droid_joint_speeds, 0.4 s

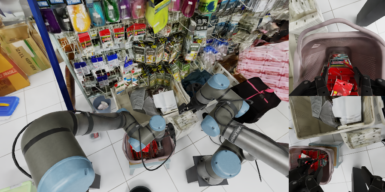R joints -51 -59 -137 -64 100 32, 290 -266 577, 4 22 -97, 14 -97 -21, 88. L joints -144 -108 -123 -35 88 30, 183 -104 413, 1 -11 -99, -99 -11 0, 60. Camera -102 4 1380, 54 -3 -84, -6 -100 0

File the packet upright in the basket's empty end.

[0.00, 0.00, 0.00, 0.00, 0.00, 0.00, 0.00, -0.01, -0.48, -0.05, 0.56, -0.01, 0.00, 0.50]
